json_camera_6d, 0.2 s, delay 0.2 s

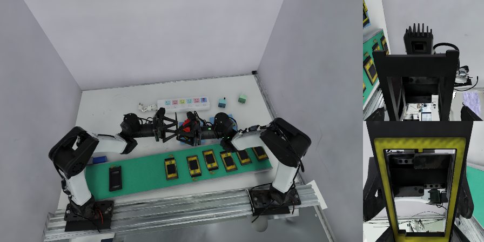R -9 59 864, -100 8 0, 5 56 83, 57. L -27 32 879, 100 -7 1, -3 -55 -83, 82. Camera 967, -3 -54 -84
{"right": {"position": [-0.009, 0.059, 0.864], "rotation": [-0.069, -0.823, 0.565, 0.048, 0.562, 0.825], "gripper": 0.057}, "left": {"position": [-0.027, 0.032, 0.879], "rotation": [-0.068, -0.829, 0.555, -0.028, -0.554, -0.832], "gripper": 0.082}}

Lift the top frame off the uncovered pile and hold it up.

{"right": {"position": [-0.008, 0.058, 0.861], "rotation": [-0.070, -0.826, 0.559, 0.041, 0.557, 0.829], "gripper": 0.042}, "left": {"position": [-0.027, 0.032, 0.879], "rotation": [-0.068, -0.831, 0.552, -0.028, -0.552, -0.833], "gripper": 0.043}}
